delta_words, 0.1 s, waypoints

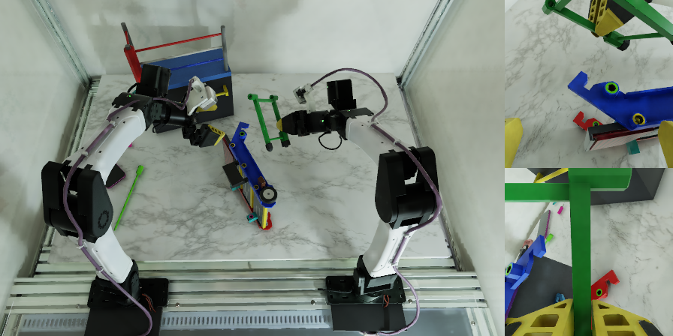R 85 772 585, -86 45 24, 50 66 56, 10. L -89 714 553, 84 50 20, 26 -6 -96, 92. Camera 946, 0 87 50, 100 -1 0

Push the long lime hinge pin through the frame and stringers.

R left 1 down 1 away 17 tipaway 28 ccw 9 tipright 1 close 10 L left 20 down 58 away 37 tipnear 13 ccw 4 tipright 15 open 1
